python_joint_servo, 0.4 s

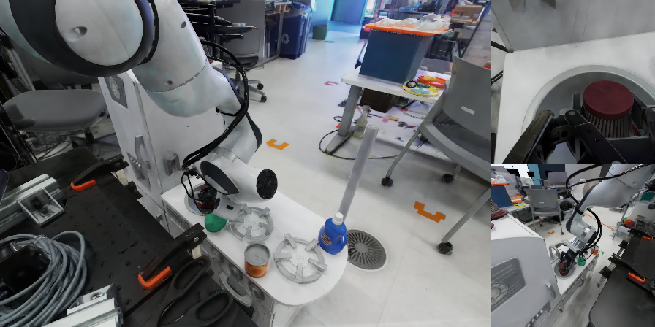R joints 3 91 0 -66 79 127 30, 597 188 20, 7 79 -61, 100 -10 -1, 52. Camera 232 -334 595, 59 56 -59, 70 -71 3
arm.servo_j([0.049, 1.592, -0.007, -1.147, 1.386, 2.224, 0.532])
arm.gripper.move(0.052)

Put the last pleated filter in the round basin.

arm.servo_j([0.063, 1.630, -0.031, -1.091, 1.352, 2.209, 0.616])
arm.gripper.move(0.012)
